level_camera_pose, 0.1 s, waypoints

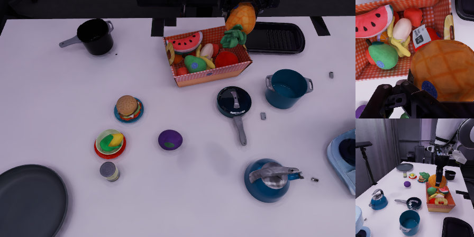R 177 489 564, -1 100 -2, 100 1 8, 75. Camera 721, 0 89 45, 100 0 0
R544622391499600498600501508075

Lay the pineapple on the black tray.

R564623403500600500600500508035
